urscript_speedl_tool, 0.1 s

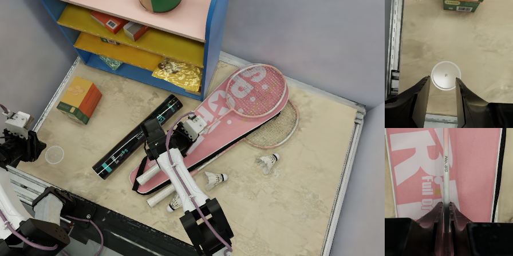R 5 966 261, 63 60 48, 63 -5 -77, 7. L -503 911 233, 21 71 67, 96 -1 -29, 32. Camera 1047, 0 95 30, 100 0 0

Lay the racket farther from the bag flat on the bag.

speedl(in_tool([-0.035, -0.002, 0.026, -0.02, -0.04, -0.01]), a=5) # right
rq_move(255) # right
speedl(in_tool([0.000, 0.000, 0.000, 0.00, 0.00, 0.00]), a=5) # left
rq_move(160) # left
